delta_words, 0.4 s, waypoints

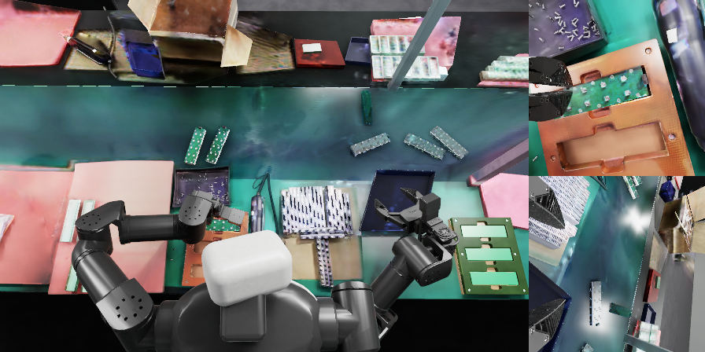R 396 1100 349, -33 56 76, 92 1 39, 92. L -214 1273 306, -7 100 2, -31 0 -95, 4. Camera 1337, -1 94 35, 100 1 0

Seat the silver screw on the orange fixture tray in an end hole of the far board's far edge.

L right 2 down 5 away 1 tipaway 0 close 4
